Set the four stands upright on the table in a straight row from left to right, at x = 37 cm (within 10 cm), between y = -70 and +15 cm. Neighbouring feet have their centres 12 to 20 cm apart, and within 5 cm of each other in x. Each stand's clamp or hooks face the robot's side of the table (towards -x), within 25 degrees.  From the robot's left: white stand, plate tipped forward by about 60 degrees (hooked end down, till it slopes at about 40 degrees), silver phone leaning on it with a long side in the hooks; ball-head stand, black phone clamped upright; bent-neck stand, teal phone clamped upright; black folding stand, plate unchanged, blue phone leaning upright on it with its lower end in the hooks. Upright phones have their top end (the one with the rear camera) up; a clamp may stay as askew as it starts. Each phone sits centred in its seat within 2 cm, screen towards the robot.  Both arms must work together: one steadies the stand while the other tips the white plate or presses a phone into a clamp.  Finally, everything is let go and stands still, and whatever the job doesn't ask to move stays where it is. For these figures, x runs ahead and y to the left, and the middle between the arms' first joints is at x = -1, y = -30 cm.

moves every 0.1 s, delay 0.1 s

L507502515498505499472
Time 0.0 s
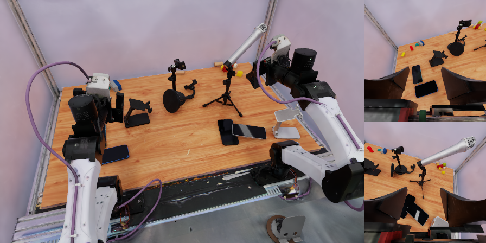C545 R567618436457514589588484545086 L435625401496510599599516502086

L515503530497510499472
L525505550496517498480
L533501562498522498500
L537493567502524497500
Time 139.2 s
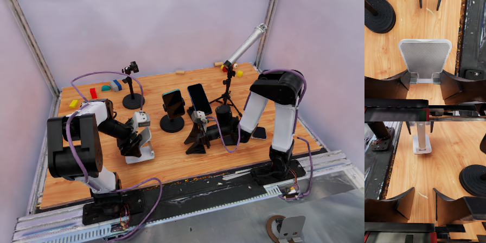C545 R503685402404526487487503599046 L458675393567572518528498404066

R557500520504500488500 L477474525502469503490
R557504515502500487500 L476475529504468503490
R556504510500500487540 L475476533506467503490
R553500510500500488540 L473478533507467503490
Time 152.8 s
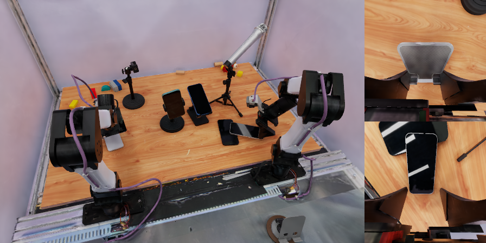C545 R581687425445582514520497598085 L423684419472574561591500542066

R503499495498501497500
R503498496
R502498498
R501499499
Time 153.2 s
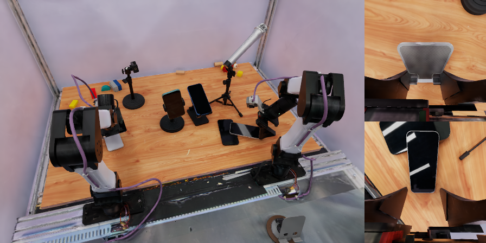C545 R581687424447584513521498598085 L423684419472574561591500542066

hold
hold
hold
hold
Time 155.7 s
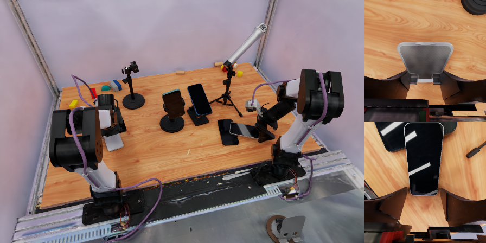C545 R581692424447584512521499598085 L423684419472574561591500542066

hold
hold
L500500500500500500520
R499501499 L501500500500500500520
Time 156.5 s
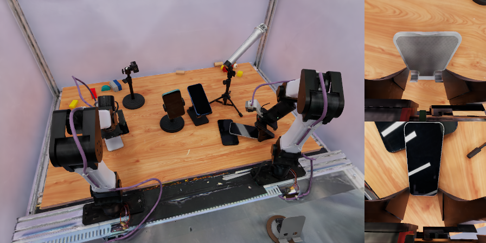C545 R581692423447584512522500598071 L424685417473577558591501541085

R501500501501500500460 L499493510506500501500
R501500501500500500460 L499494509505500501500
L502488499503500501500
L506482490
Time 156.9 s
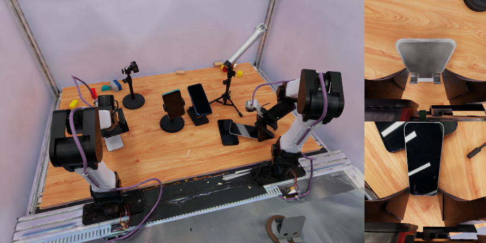C545 R581692423447584512522500598071 L423684419472575561591500541085

L509475482
L510472476
R500489501 L508472474
R500479501 L505473475496497500500
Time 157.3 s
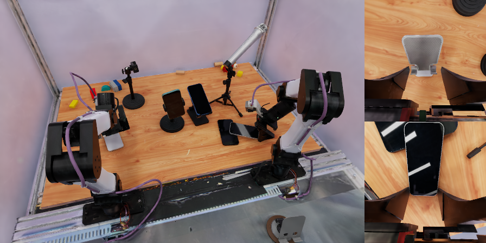C545 R581692423447584512522500598071 L426676415474572565592498539085

R499468500 L493467494497496499500
R499459501 L483458515500495499500
R488451499504497499490 L474452533504495498500
R477448493504493500490 L469452540504496496500
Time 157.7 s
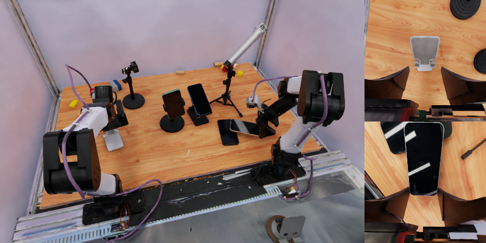C545 R581684424447584513521499598071 L423666418471571564590497543085

R460447486506488500490 L469452538506497494500
R450446482506486500490 L472448537508497492500
R444449479507486500490 L482448529511496488500
R443451480508486500490 L491449521512494484500
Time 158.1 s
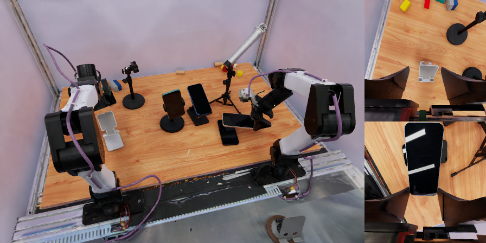C545 R568672422445583510503490599071 L414653429471568567587490548085

R443456482509489500490 L503454514512492480481
R443458485510490500490 L511457510512491478481
R441461488512493501490 L518461511512489476486
R437461493515495502490 L522463512511488476500
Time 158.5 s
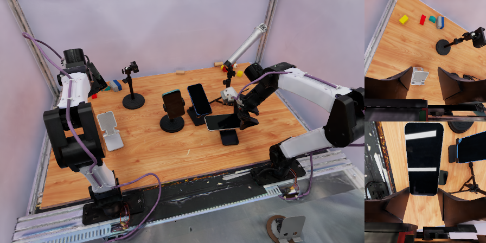C545 R547660411445584500477484596071 L413639435476562575579468552066

R433464496516497504490 L525463516512486476500
R429467498517499505490 L529463521512486476500
R427469499517501507490 L533466525513485477500
R424469499518502509490 L531468526513483478500
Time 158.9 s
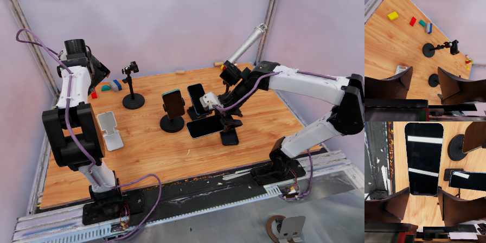C545 R530657405448585500464478590071 L420631440480559579566449555066

R421470498518503511490 L529470527514481479500
R418470497519504513490 L527468529516479481500
R415472497518504514490 L525467530517478482500
R414472497518505516490 L523466530518478484500
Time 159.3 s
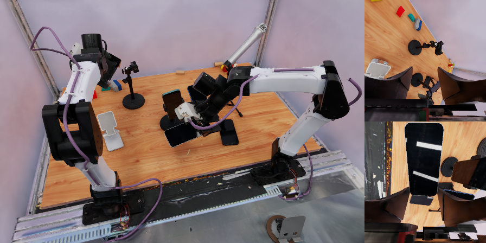C545 R510657399449586506456468584071 L432627447481556581547433557066

R412472501517505518490 L516468526517480486500
R411472503517505519490 L510470521516482489500
R410471512517505520490 L502474514513486493500
R409470519517506520490 L496476510510489496500
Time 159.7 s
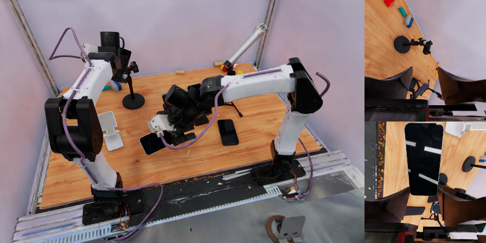C545 R484660395446583515453456577071 L442623453476549584529421554066

R411470530517505521490 L493480506507492498500
R413469537517505521490 L494483505505495499500
R417470543517504521490 L496484504504496500500
R420469547516504520490 L497484504504497500500
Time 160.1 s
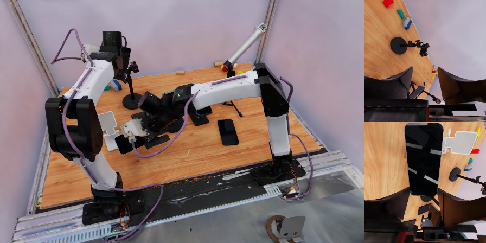C545 R461663400441577523456445571071 L441621454473547584525419553066

R428469551515505520490 L497486503504498500500
R436469552514505519490 L498492501
R449467543512505518490 L499497500
R457465536511504517490
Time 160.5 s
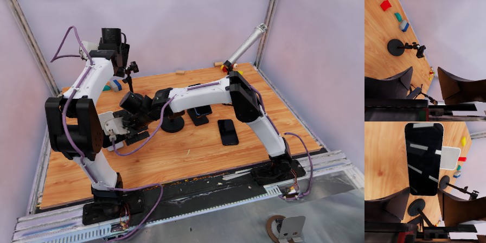C545 R444668412437572529459437566071 L440618455471544585524417551066

R470461525509504516490
R478458519508504515490
R484457515507505514490
R485456515506505514490
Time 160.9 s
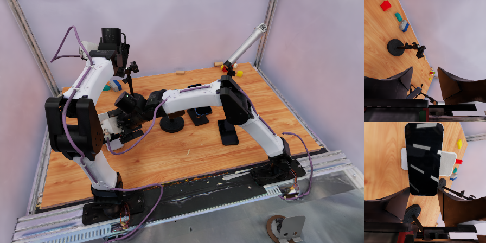C545 R441669415435570530459435564071 L440618455471544585524417551066

R485457515506505514490
R486458514506505514490
R487463513505505513490
R491471510504504510490
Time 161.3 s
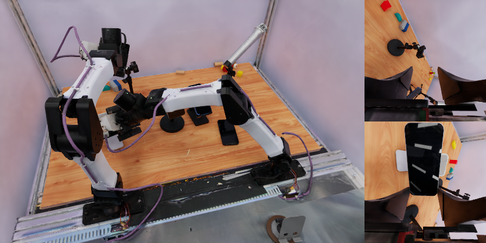C545 R438664417432565534464430562071 L440618455471544585524417551066

R495479507502503507490
R498486503501501504490
R500492500
R500494498
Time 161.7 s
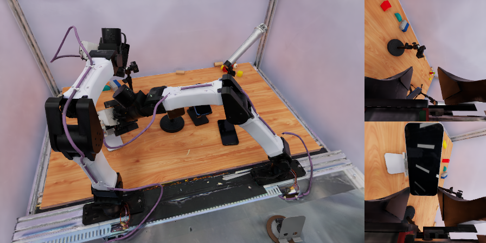C545 R436660419430561537470427561071 L440618455471544585524417551066

R501494498
R501495498
R501495498
R501495498
R501495498
R501495498
R501496498
R500499498
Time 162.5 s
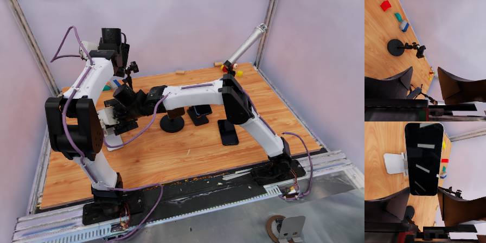C545 R436659419429560537470427561071 L440618455471544585524417551066

R500502498
R500504499
R500504499
R500505499
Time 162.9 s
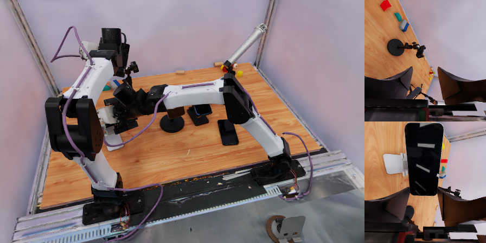C545 R436658419428559537471427561071 L440618455471544585524417551066

R500504499
R500504499
R500503500
R500503500
R500502500
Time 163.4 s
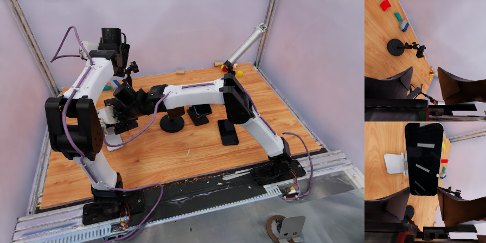C545 R437658419429560536470427561071 L440618455471544585524417551066

R498508504
R496514509
R494519513499500500490
R492525517
R490529518
R489534517499500499490
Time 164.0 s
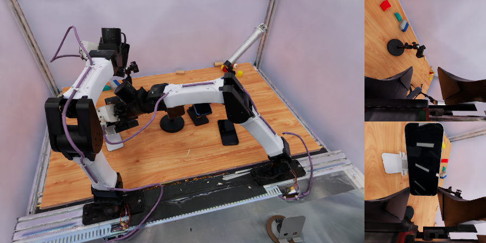C545 R436659421428560536471427562071 L440618455471544585524417551066

R490535512
R491532509498499498490
R491528507498499498490
R491525507498499498490
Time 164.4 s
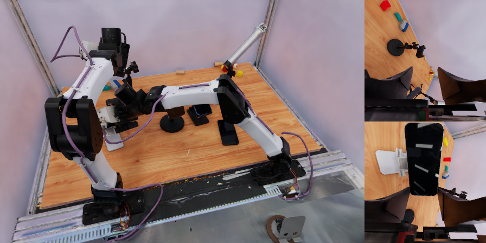C545 R435665425429561536471429564071 L440618455471544585524417551066

R493523506
R497524505498499497490
R500528501498499496490
R502530498497499495490
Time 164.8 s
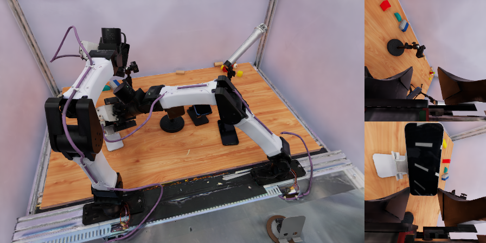C545 R433664426428560535472429564071 L440618455471544585524417551066

R503532496496500495490
R504534495496500494490
R504534495496500494490
R505536494496500494490
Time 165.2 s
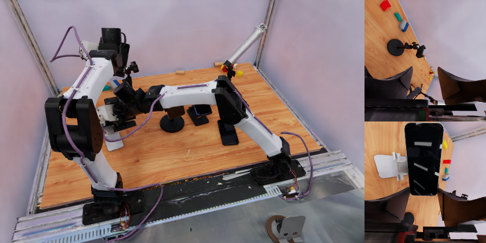C545 R433664426427560534472430565071 L440618455471544585524417551066

R506538492496500493490
R507538493496500493490
R506536494496500493490
R506534496497500493490
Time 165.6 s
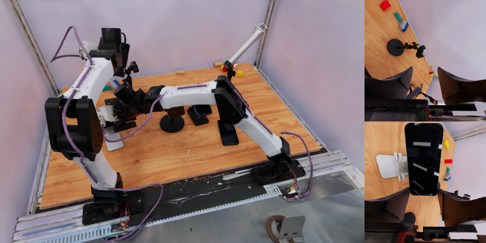C545 R434666425428561533472431567071 L440618455471544585524417551066

R505532496498500494490
R505531496498500494490
R505531496498500494490
R504529497498500495490
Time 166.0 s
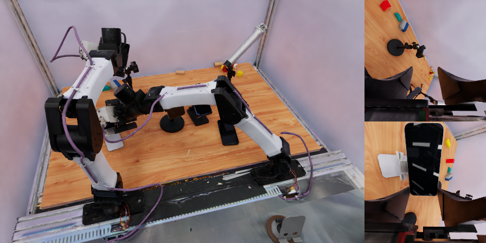C545 R434668425429563533471432567071 L440618455471544585524417551066

R502523498499499496490
R501515498
R500506499
R501506499
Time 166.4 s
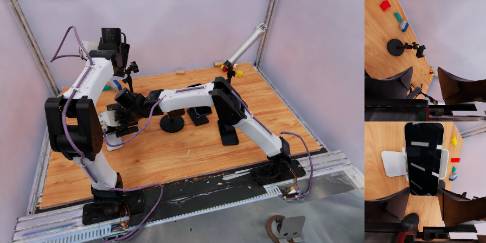C545 R435672425430564532469433568071 L440618455471544585524417551066

R501505499
R502505500
R502505500
R502505499
R502504499
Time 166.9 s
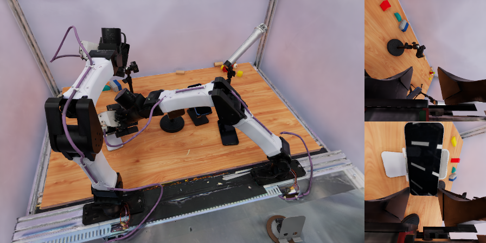C545 R435672425430564532470433568071 L440618455471544585524417551066

R502504500
R502504500
R502504500
R502504500
R502504500
R502503500
R502503500
R502503500
R502503500
R502503500
R502503500
R502503500
R502502500
R502502500
R502502500
R502502500
R501502501499501499515
R501501501499501499515 L500501500
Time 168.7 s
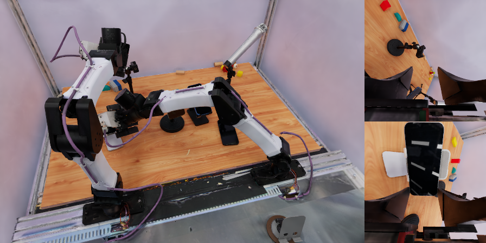C545 R435673424430564531469433568071 L440618455471544585524417551066

R500501501499501499515
R497494501
R497489498
R498487496
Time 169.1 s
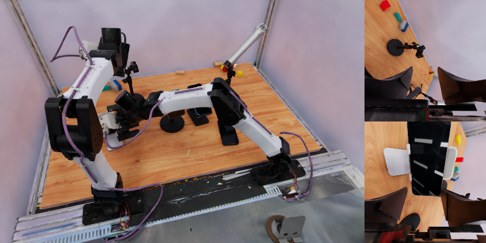C545 R436675424433567532467434568085 L440618455471544585524417551066

R499484495
R500482493
R501479491
R502477489500500503500
R507471486499500503500
R513465483499499503500
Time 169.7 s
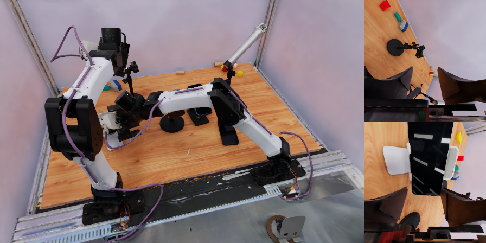C545 R437676425434567533467434568086 L440617455471544585524417551066

R522464474499502503500
R528463468499504503500
R538468460498510502500 L503509505502498496500
R543472455498515502500 L505518510506496492500
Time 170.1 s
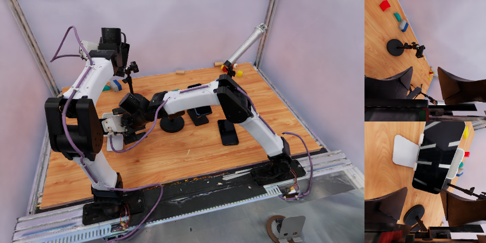C545 R445675418438572533464438570086 L440617455472544585524417550066

R551472457497520503500 L508529517509494486500
R556472462497523503500 L511538520511493482500
R561464472496525506500 L513535524514492480500
R562455482497527509500 L513535528516492479500
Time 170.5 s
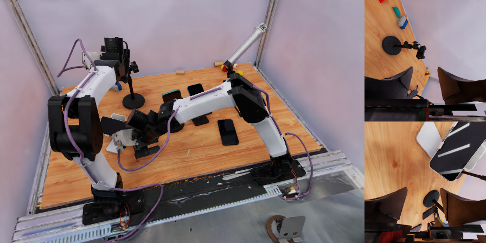C545 R462677403450578538468443576086 L441625458472541587512412545066

R563445492497529511500 L512537531516492480500
R562441498496529512500 L509537531515492480500
R562441505495529511500 L506530528514492483500
R564445510494528510500 L505522525512494486500
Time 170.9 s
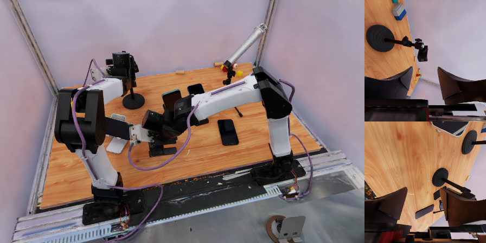C545 R485666398461580546491447585086 L444637467473534590491406533066

R565448517493528509500 L504513517509495490500
R565451522493528509500 L503509510505497494500
R562457531492529509500 L503509504502498497500
R557463533491529509500 L503513501
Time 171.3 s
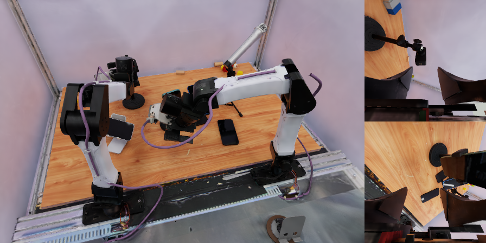C545 R503654403469582549516454587086 L444636471472528592483404524066

R549473530490528509500 L504516500
R543481526490526509500 L504518500497499499500
R536487520490525510500 L504518500496499499500
R533490517491525511500 L502515500497500499500
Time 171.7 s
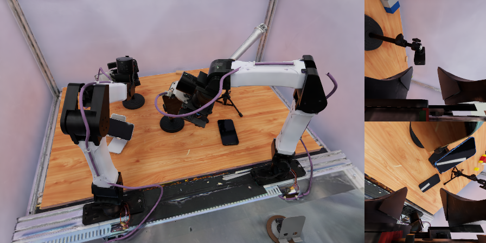C545 R517650412480585548538461584086 L445638471472528592482404523066

R529496512491525512500 L500508499
R527501508492525512500 L499503499
R522508504492525511500
R519512503492526511500 L501498500
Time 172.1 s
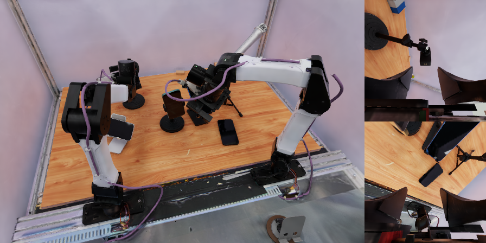C545 R528653416489589544560471574086 L445641471472530591481405525066

R515515501492526511500 L501498500
R514517501492527510500 L501498500
R511517500493527511500 L500498500
R509517501493527511500 L501498500
